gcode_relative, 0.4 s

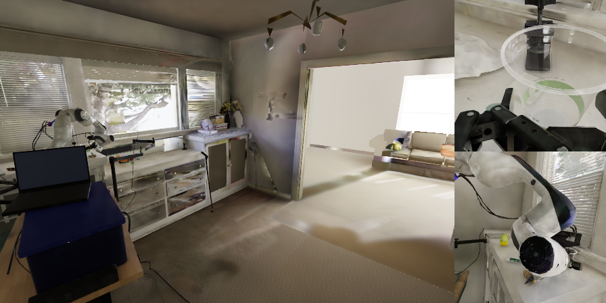R 617 -177 52, 66 65 -37, 70 -72 -1, 88. Camera -2048 -81 601, 79 -56 -25, -58 -82 0

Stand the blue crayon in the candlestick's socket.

G91 G1 X-28.9 Y-27.9 Z9.2 A-1.3 B-0.6 C2.0 S88.2
